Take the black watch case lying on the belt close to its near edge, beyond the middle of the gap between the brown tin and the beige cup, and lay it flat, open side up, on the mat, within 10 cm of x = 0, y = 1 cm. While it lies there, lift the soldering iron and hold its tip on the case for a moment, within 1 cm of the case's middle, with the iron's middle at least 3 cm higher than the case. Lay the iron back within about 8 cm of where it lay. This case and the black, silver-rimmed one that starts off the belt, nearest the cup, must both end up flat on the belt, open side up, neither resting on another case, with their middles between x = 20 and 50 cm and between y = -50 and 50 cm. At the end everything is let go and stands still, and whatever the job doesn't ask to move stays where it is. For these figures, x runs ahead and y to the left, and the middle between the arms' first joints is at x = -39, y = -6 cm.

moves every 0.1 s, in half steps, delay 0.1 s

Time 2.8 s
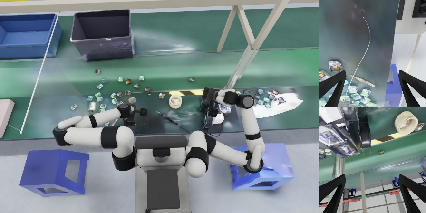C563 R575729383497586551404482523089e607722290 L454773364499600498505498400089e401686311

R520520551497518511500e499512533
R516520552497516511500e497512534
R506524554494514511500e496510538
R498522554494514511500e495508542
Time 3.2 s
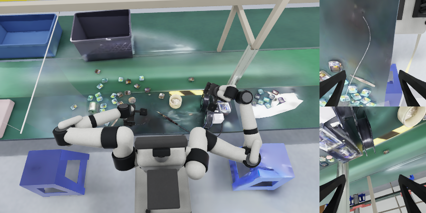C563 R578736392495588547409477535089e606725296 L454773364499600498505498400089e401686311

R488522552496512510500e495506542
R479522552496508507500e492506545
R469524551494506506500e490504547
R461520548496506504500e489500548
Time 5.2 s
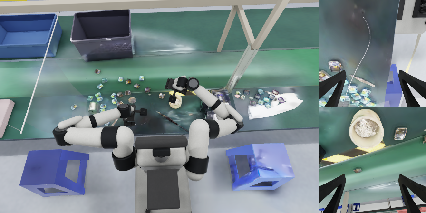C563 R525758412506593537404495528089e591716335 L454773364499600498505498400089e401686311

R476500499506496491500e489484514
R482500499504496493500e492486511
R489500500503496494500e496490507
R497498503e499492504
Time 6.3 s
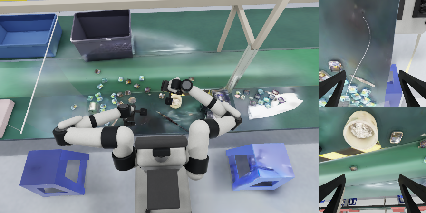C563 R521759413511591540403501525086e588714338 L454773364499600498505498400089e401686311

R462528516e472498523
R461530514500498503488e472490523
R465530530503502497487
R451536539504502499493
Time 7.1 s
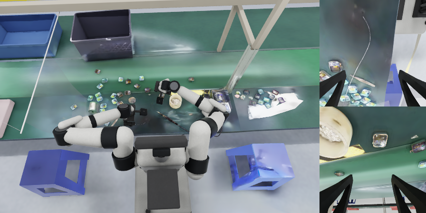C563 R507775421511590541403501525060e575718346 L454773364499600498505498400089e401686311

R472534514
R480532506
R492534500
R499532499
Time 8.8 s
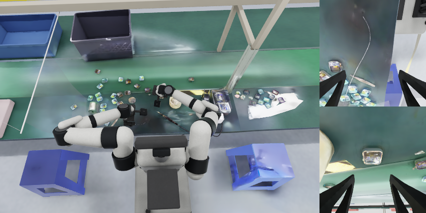C563 R503789424511590543403500525059e568723348 L454773364499600498505498400089e401686311

R500540497
R497540494
R496528496
R497520497
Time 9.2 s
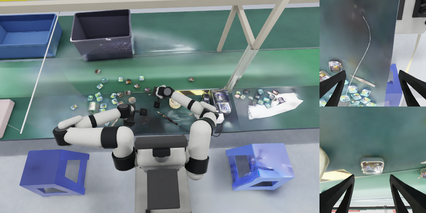C563 R503796424512590541404500527059e566725348 L454773364499600498505498400089e401686311

R499512499
R499510499
R499510499
R499510499
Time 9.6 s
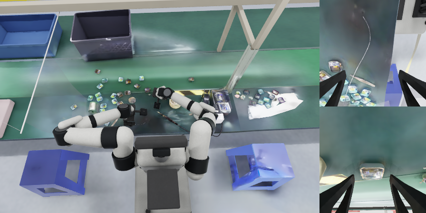C563 R503797424512590542404500527059e565726347 L454773364499600498505498400089e401686311

R499510496
R499508496
R499506496499500501467
R499504499499500501467
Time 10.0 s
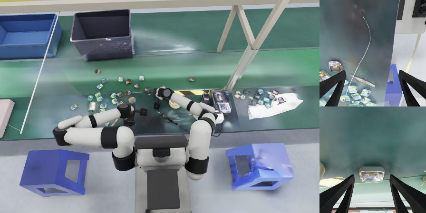C563 R503798424511590541404500527047e565727347 L454773364499600498505498400089e401686311

R500502500500500500480
R500502497500500500492
R500502497500500500492
R500502497500500500492
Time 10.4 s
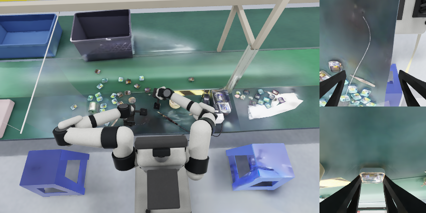C563 R503798424511590541404500527036e565726347 L454773364499600498505498400089e401686311

R499476501
R496450504
R497428506
R496416513
R500446508
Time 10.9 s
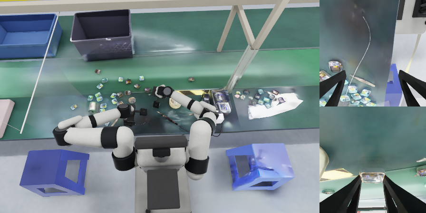C563 R502789424511590541404499527036e566724348 L454773364499600498505498400089e401686311

R503480503
R504498496
R506500497
R504500496
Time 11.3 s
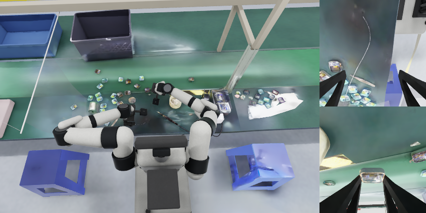C563 R502785426511590543404499527036e566722349 L454773364499600498505498400089e401686311

R504500496
hold
hold
hold
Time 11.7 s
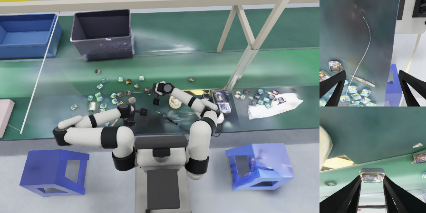C563 R502785425512590542404500527036e567722349 L454773364499600498505498400089e401686311

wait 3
R514502520 L507502524503514503500
R529504539500504500490 L513504547506530506500
R540506559501508501490 L520506554506534508500
R544502566501508501490 L520500554509532508500
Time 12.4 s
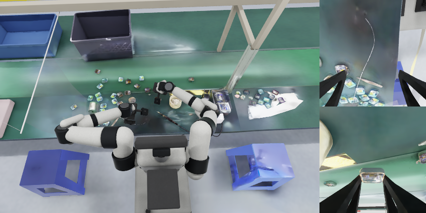C563 R507787430513591540404501529036e565721350 L455775370496600501490500400089e403687314

R530500555 L519500541506526506500e519492530
R529498556503504503490 L514502539506526506493e519490527
R532504559501506501490 L513500549506528506493
R532502556503506500490 L516500547506526506500
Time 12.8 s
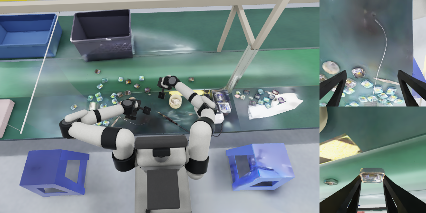C563 R515788441514591539406500533036e561719353 L458775379493600506471503404082e406687320

R522516544 L516502547506528508500
R512530537 L520502556509536508500
R506538520 L523502565509540508495
R497534506 L522504563507538510495
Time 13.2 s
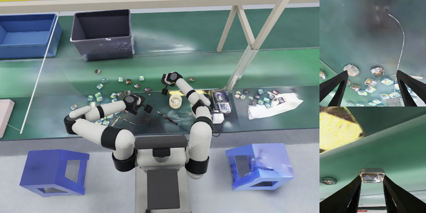C563 R521794448516591539406501535036e554717355 L461777388489599511450505414080e409688325

R493524501 L522500566509538508494
R489516503 L523498568509538508500
R499514501 L522500566510538510500
R500514500 L525502566510538510500
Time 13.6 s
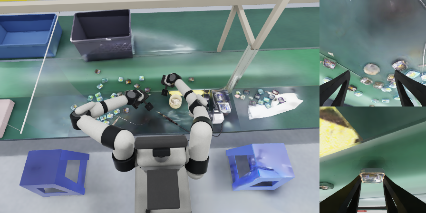C563 R519796448515590540406500534036e551718356 L464778401487597519429504430075e414691331

R499510501 L526500565509540508494
R497508503 L526500568510540507494
R499506504 L525500566510538507494
R500508503 L526500565509538508500
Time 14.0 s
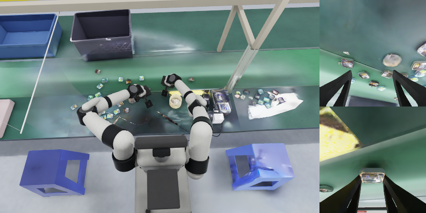C563 R519797448515590540406500534036e550718356 L468779414488595528412503452068e420693338

R500506503501502501520 L527502561509538508500
R499504501501502501520 L529504559509538508500
R500476500501502501516 L526510554506530506500
R501456499 L523514545504520501500
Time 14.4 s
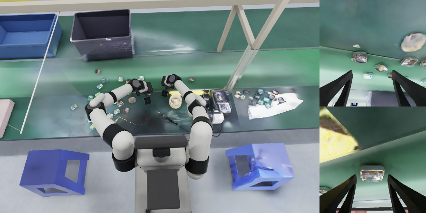C563 R519797448514591539406500534054e551718355 L472780426490593536403499475066e427696343

R506454500 L519514532503512500500
R510456507 L516522521500506500500
R506466503 L513526518
R504474501 L513522515
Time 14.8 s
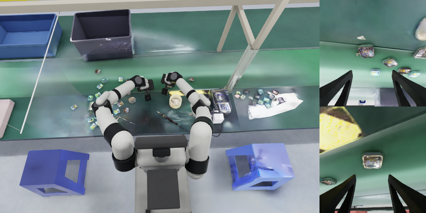C563 R519789447514591540406499535054e556717355 L474783432491592538402499479066e433698347

R504478501 L513518513
R504482501 L510514510
R503486500 L507512510
R501488501 L507510507
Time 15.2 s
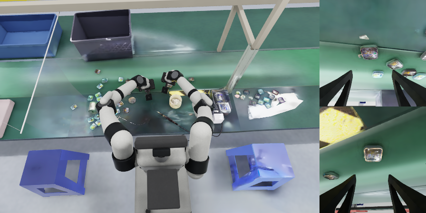C563 R519786447514591540406500535054e558716355 L475785434491592538402499480066e436701349

R501488501 L506510506
R501486501 L507510504
R503486503 L506510506
R503492503 L504508504
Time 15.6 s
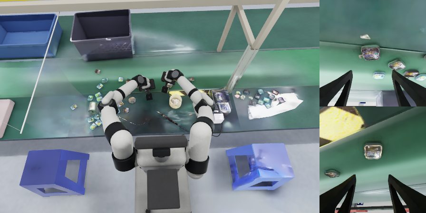C563 R519783447514591540406499535054e559715355 L475787435491592538402499480066e438702349

R501496501 L506504503
L503502500
hold
hold
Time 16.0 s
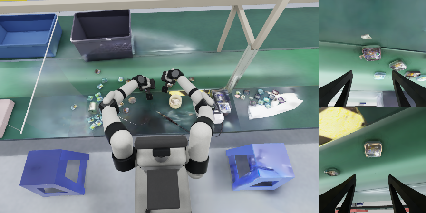C563 R519783447514591540406500535054e559715355 L476787436491592538402499480066e439703350

hold
L504520493500488500500
L506536489500474500500
L507544487500480500500
L514540489
L508528494
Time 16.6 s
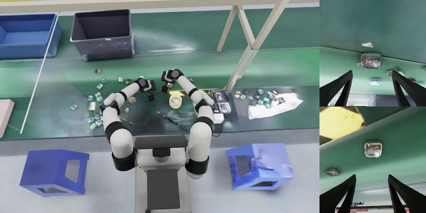C563 R519783447515590540406500535054e559715355 L477793434488592537405500470066e439706349

L500520500
L499512501
L501510501
L501508501
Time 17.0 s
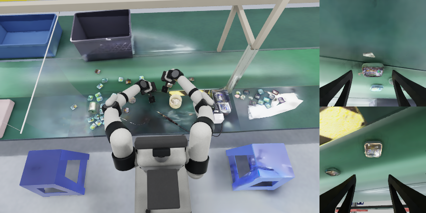C563 R519783447515590540406500535054e559715355 L477796434487592537405499469066e440708350

L500508503
L499506501
L500506500
L501504501500498500460
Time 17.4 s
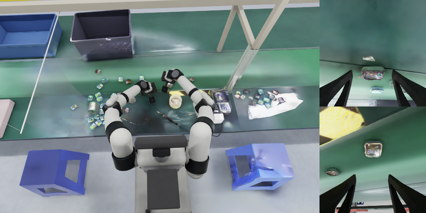C563 R519783447515590540406500535054e559715355 L476798434487592537405499470066e441709350

L501502501500498500460
L500502500500500500474
L499500501500500500492
L500500500500500500492
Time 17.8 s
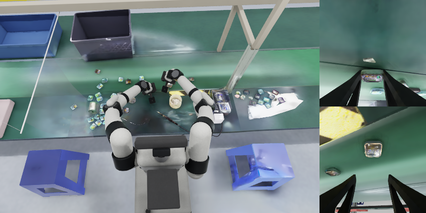C563 R519783447515590540406500535054e559715355 L477798434487592537405499469035e441709350

L499500501500500500492
L501480501
L500462500
L503448497
L493438504
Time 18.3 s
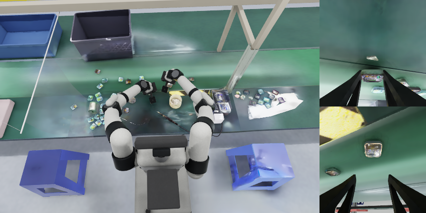C563 R519783447515590540406500535054e559715355 L478793434489592537405501469036e440707350

L490462501
L493488499
L496500496
L497502494
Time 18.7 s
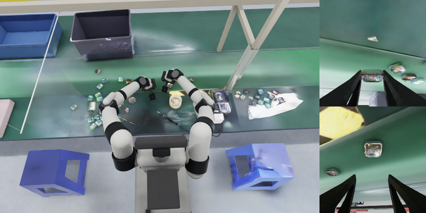C563 R519783447515590540406500535054e559715355 L477788435488592538405501469036e438704349

L497502494
L497502494
L499500496
hold
hold
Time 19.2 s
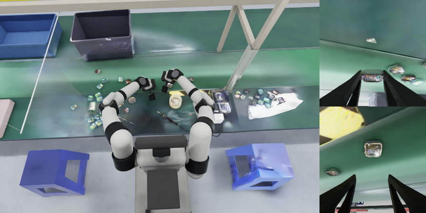C563 R519783447515590540406500535054e560715354 L477788435488592537405500469036e437704349

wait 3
R508494474499484499500 L503498486
R515486448499470499500 L505498469500502500490
R526484433500464500500 L508498458501504501490
R532484433500466500500 L504492456503504500490
